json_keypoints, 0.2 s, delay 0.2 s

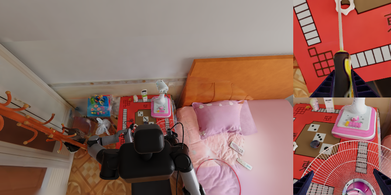R 249 -209 228, 81 14 -57, 16 -99 -3, 103. L 267 146 132, 28 2 -96, -31 -94 -11, 29. Camera -95 -12 1511, 51 -3 -86, -9 -100 -2
{"right": {"points": [151.5, -226.5, 296.9, 238.9, -148.2, 230.3, 258.1, -270.1, 226.6]}, "left": {"points": [234.0, 143.7, 246.8, 259.8, 122.6, 129.0, 275.0, 168.6, 134.2]}}

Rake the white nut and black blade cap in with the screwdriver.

{"left": {"points": [197.6, 185.1, 163.1, 265.9, 166.6, 65.7, 269.6, 186.2, 66.6]}}
